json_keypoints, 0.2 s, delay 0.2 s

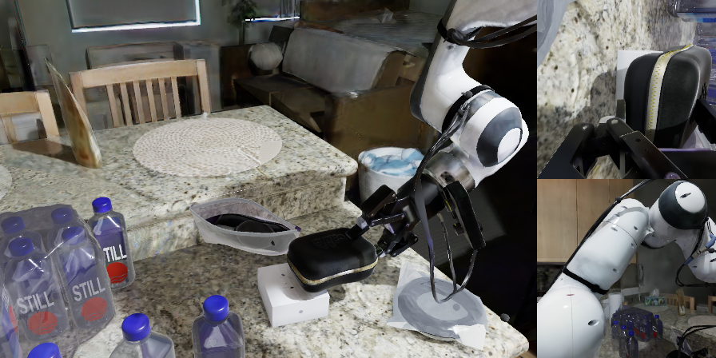R 463 -18 97, 10 84 -53, 7 53 85, 66. Camera 24 405 541, 77 -43 -47, -48 -88 0
{"arm": {"points": [451.3, -118.7, 161.2, 460.1, -40.3, 61.0, 466.2, 4.9, 133.8]}}

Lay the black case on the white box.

{"arm": {"points": [471.2, -65.5, 166.4, 478.2, 16.7, 72.5, 481.5, 54.1, 131.6]}}
